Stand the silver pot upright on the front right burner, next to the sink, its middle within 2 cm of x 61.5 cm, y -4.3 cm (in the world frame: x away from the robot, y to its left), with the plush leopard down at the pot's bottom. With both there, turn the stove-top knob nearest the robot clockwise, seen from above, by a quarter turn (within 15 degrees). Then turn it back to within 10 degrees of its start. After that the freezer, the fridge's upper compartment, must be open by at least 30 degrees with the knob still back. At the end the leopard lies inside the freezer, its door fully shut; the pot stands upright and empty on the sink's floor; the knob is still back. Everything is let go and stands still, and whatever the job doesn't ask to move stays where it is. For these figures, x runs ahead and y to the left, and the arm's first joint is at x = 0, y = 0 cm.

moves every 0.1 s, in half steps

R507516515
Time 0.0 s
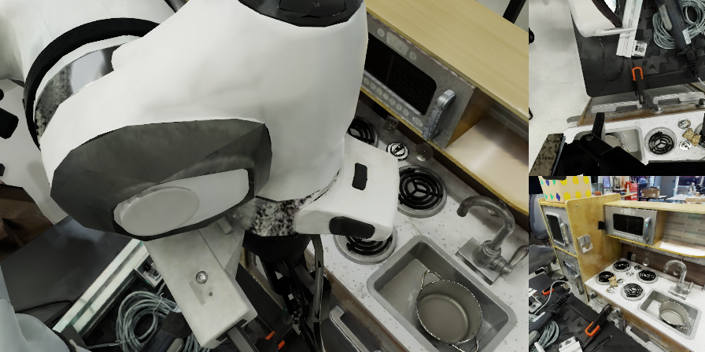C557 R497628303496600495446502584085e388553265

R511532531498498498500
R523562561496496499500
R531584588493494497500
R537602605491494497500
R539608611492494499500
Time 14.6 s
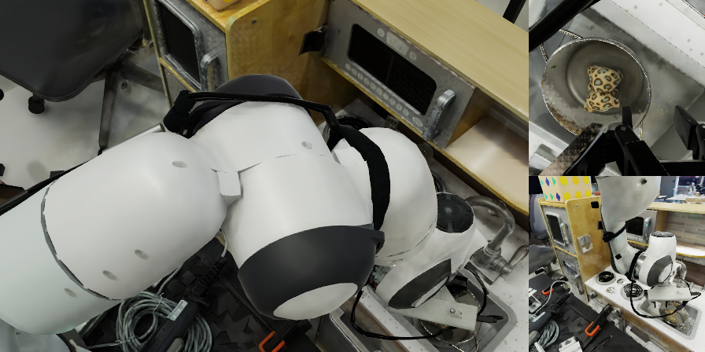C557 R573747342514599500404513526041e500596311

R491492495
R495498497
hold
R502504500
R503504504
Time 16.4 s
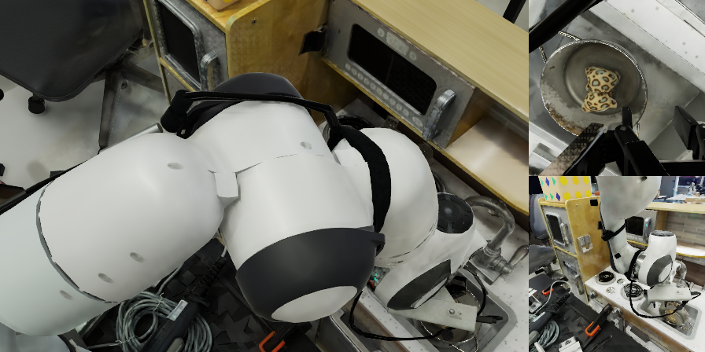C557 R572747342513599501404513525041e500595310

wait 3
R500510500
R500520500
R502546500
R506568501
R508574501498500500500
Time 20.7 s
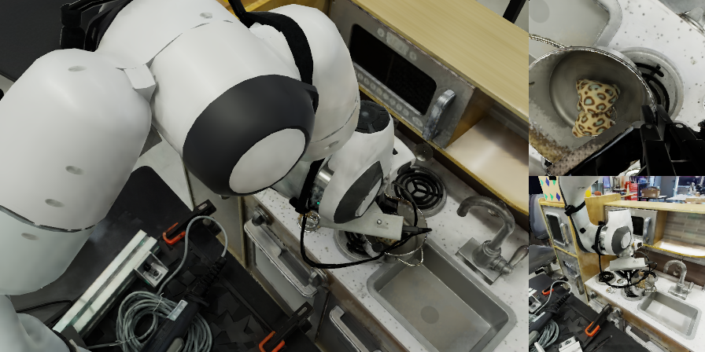C557 R546734375514599502404513525005e484581329

R425504558498504500496
R454520528
R477532508496504503496
R495530495
R505526493
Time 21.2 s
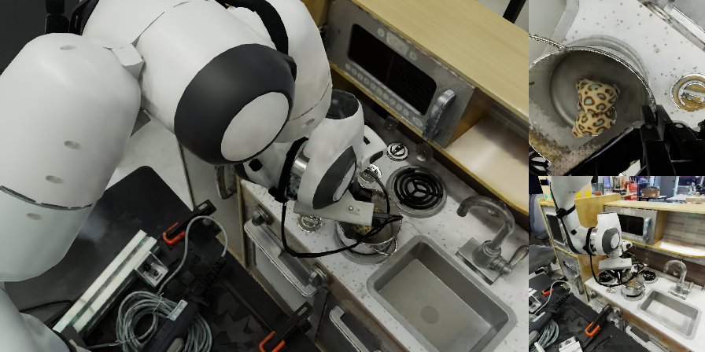C557 R535738382513599500404512525005e480583336

R510514498
R507504505
R505498507
R503496506
R503496506
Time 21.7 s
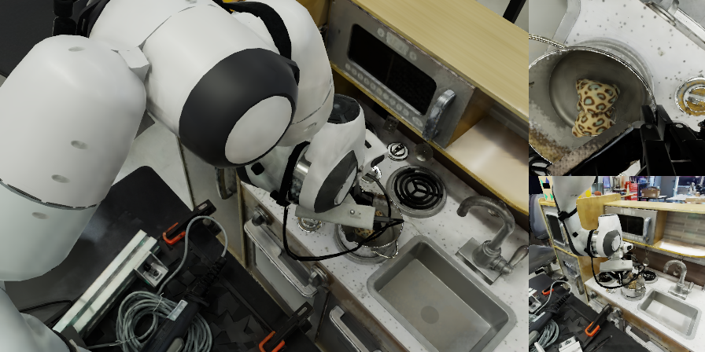C557 R536740381513599500404513525005e481584336

R501498504
R501498504
hold
hold
hold
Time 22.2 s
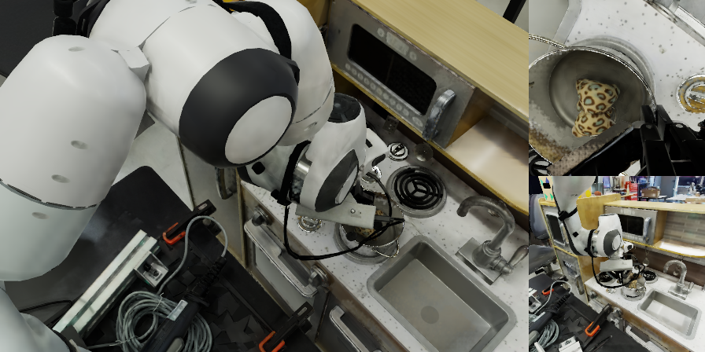C557 R537739382513599500404513526005e481584336

hold
hold
hold
hold
hold
hold
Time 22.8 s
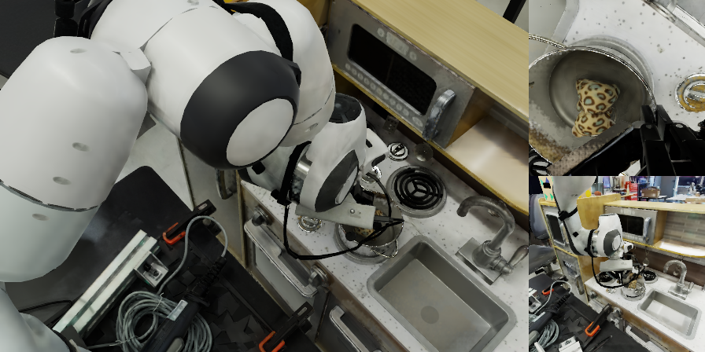C557 R536740382513599500404512527005e481584336

hold
hold
hold
R500498500500498500531
R500500500500498500531
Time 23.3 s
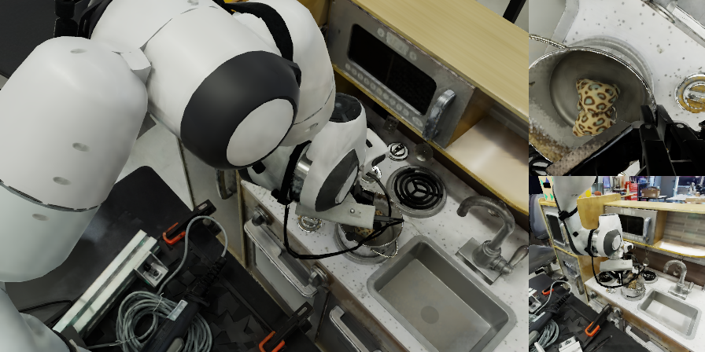C557 R536740382512599500404512527006e481584336

R500500500500498500529
R500500498498498500521
R500500498498498500512
hold
hold
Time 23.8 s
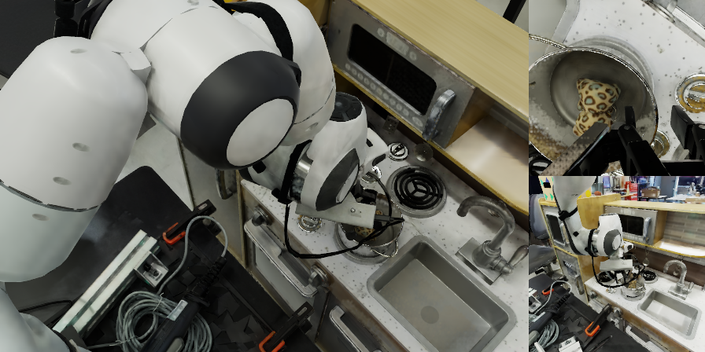C557 R536740382512599500404512526036e481584336

hold
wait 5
R498482500502500500500
R496466499
R490436500504496497500
R484410499506490497500
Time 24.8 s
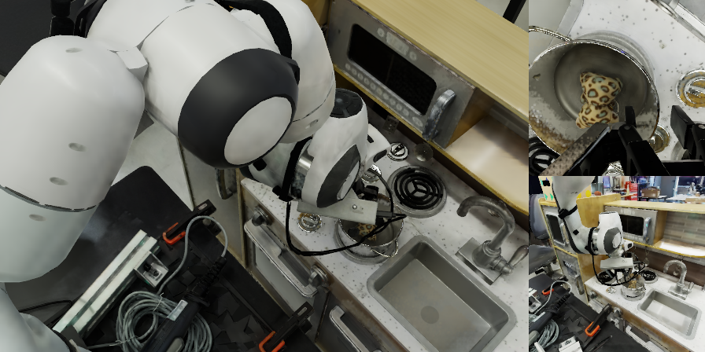C557 R537737383513599501404513524036e481583335

R467420498500464500500
R455440496496438503500
R446464495493420505500
R446482495491410508500
R449490497491406508500
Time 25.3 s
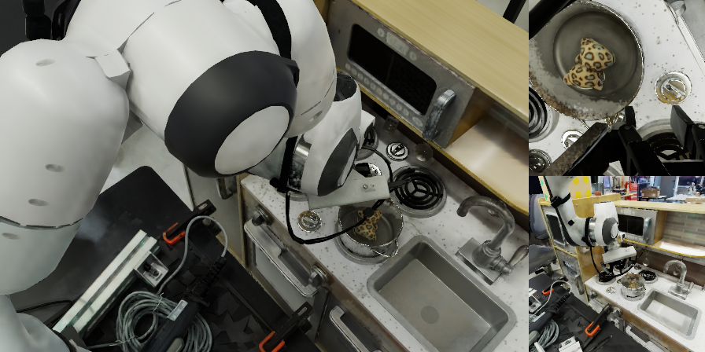C557 R532729385512599503401512488036e480576330

R451492500491404508500
R452492504491404506500
R450494507491402506500
R458524505491404506500
R466556504493404505500
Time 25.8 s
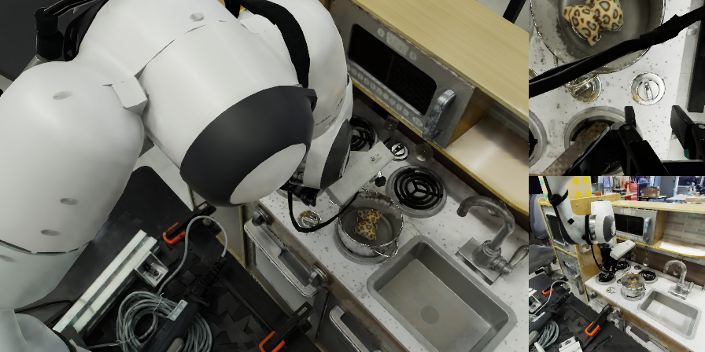C557 R524729386506600501432505427036e484577324

R478588502497430507500
R489612504499456508500
R495614507500478510500
R500606512501490508500
R502580514503496506500
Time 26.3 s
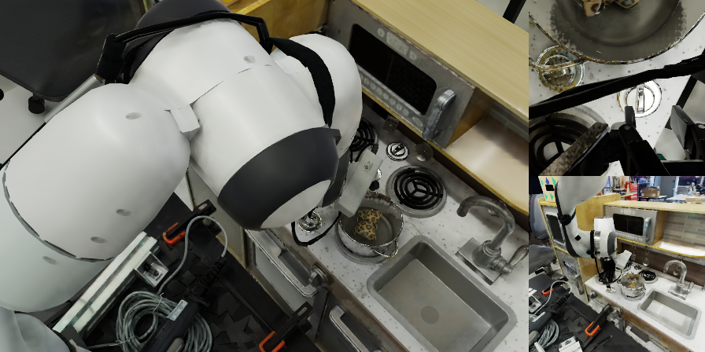C557 R521745385501600499452499412036e490588326

R504556511
R506534509
R505518507
R503510506
R501508504
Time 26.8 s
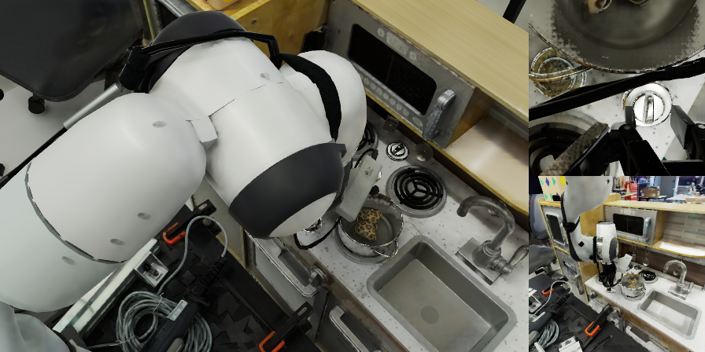C557 R522750386500600499452499412036e492593326

R498508502
R498508502
R498508502
R501506504
R501502504
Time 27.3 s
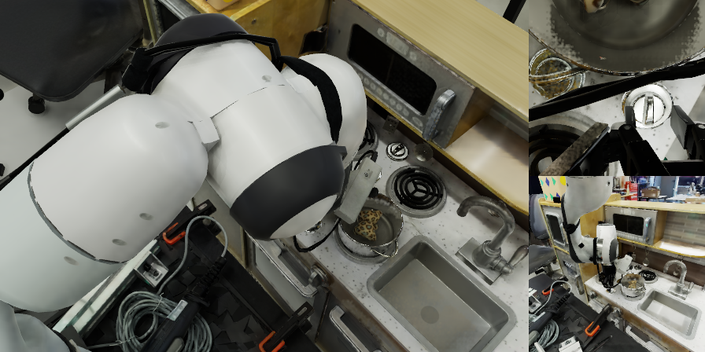C557 R522751386500600500452500412036e492594327

hold
hold
hold
hold
hold
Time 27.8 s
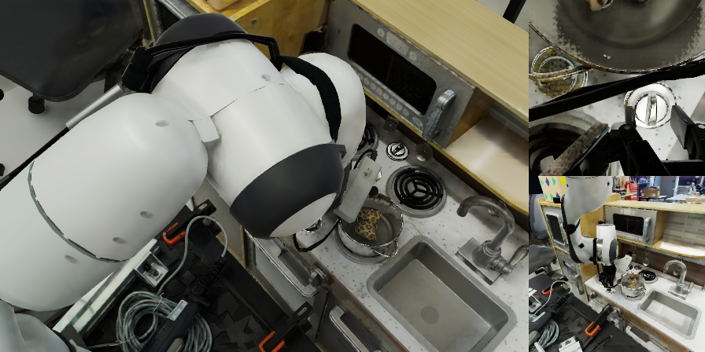C557 R522751387500600500453500412036e492594327

hold
hold
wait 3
R498498498498502500465
R498498498498502500465
R498498498498502500467
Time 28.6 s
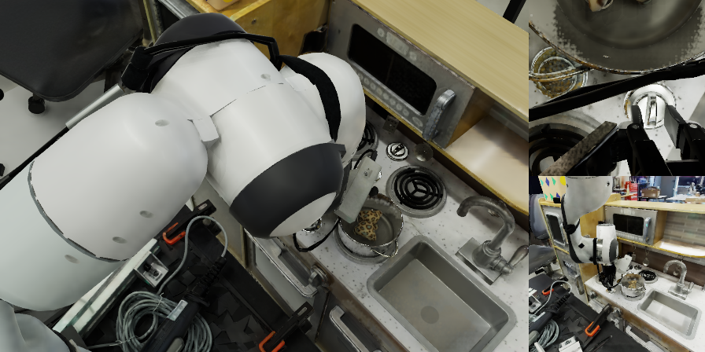C557 R522751387500600500453500412020e492594327

R500498498498502500476
R500498498498502500485
R500498498498502500491
R500498498500502500491
R500498498500502500491
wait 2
